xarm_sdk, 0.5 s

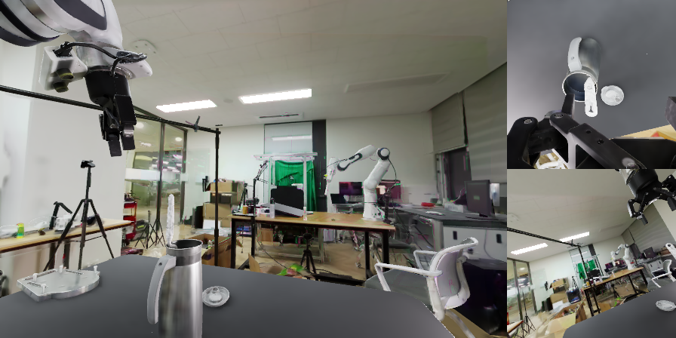R 379 114 434, 18 -13 -98, 32 95 -6, 88. Camera 95 -324 366, 91 40 9, 40 -92 1
arm.set_servo_cartesian([379.3, 113.7, 433.8, -176.2, 12.3, 162.1])
arm.set_gripper_position(849)

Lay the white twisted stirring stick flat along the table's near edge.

arm.set_servo_cartesian([405.5, 110.6, 425.5, -193.4, -5.2, 137.8])
